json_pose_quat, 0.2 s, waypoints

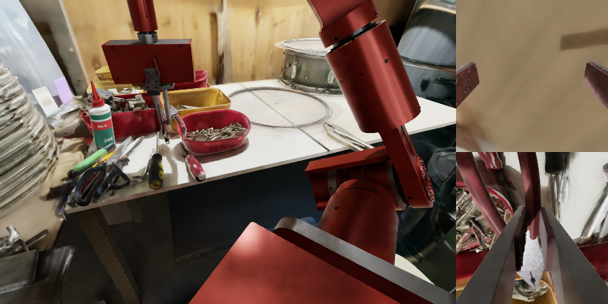R 484 -346 104, 5 -8 -100, 78 63 -1, 10. L 312 479 94, -1 -2 -100, 1 100 -2, 94. Base. Head -54 34. Camera 82 -46 329, 48 -67 -56, -81 -58 0
{"right": {"position": [0.484, -0.346, 0.104], "rotation": [0.041, 0.430, 0.902, -0.023], "gripper": 0.010}, "left": {"position": [0.312, 0.479, 0.094], "rotation": [0.004, -0.005, -1.000, 0.010], "gripper": 0.094}, "base": [0.000, 0.000, 0.000], "head": [-0.950, 0.599]}

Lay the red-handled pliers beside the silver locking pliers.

{"right": {"position": [0.453, -0.406, 0.124], "rotation": [0.066, 0.433, 0.898, -0.047], "gripper": 0.000}, "left": {"position": [0.312, 0.478, 0.094], "rotation": [0.004, -0.004, -1.000, 0.009]}, "head": [-0.943, 0.598]}
